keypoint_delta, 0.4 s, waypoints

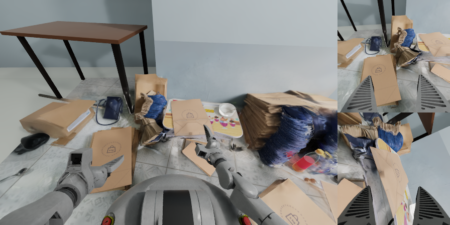R 199 663 540, -14 32 94, 32 -88 34, 119. L -258 514 299, -4 61 79, 100 3 3, 119. Base. Camera 975, 0 66 75, 100 0 0

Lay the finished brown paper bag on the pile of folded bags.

R501542517514515488422501493 L500500500
